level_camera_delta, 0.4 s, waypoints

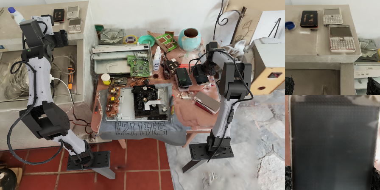R 345 852 672, -6 97 25, 99 2 14, 81. L -409 514 656, -6 36 93, 100 -1 7, 80. Camera 895, -2 85 53, 100 2 0

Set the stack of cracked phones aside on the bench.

R502526500498500499487 L500500500500500500501
